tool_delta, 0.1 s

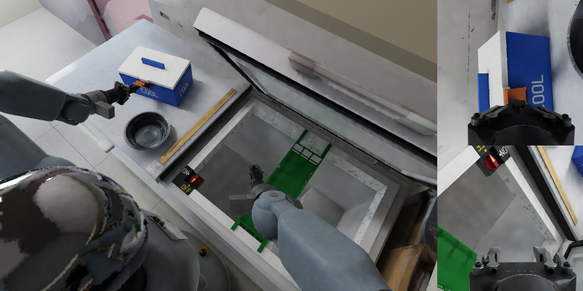R 111 742 288, -2 78 62, -8 -62 78, 56. L -340 747 689, 45 46 76, -23 89 -40, 0. Camera 883, 0 88 48, 100 0 0

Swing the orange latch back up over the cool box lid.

L496483513501500500500
